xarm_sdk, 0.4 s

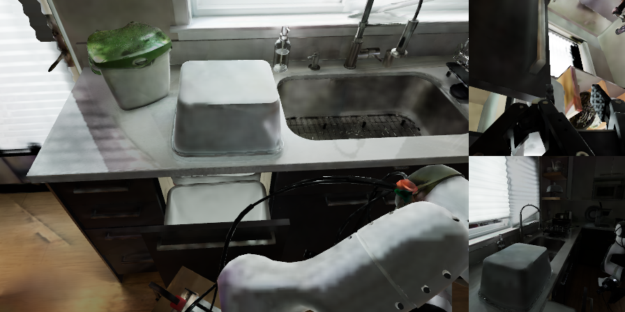R 292 -15 -68, -8 96 26, -42 -27 87, 45. Camera -118 -4 705, 60 33 -73, 48 -88 0
arm.set_servo_cartesian([292.2, -15.4, -68.0, 73.4, 25.1, 177.8])
arm.set_gripper_position(430)

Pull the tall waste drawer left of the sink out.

arm.set_servo_cartesian([291.7, -15.7, -66.6, 73.7, 25.3, 177.8])
arm.set_gripper_position(422)
